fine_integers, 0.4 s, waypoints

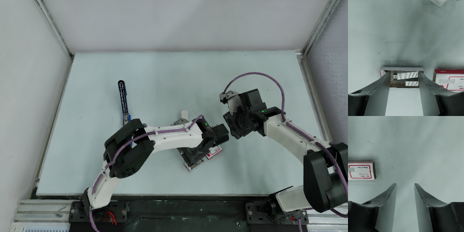R 289 -189 81, 43 29 -86, 58 -81 2, 29. L 201 -26 24, 28 23 -93, 60 -80 -2, 43. Camera -170 3 961, 51 4 -86, 2 -100 -4
28906,-18890,8127,-27502,-8954,-7713,2925,20133,-2628,2375,-28167,-9302,-5133,4332

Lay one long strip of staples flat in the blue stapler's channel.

28906,-18889,8135,-27495,-8968,-7728,2956,20145,-2927,2365,-28234,-9207,-5085,4428
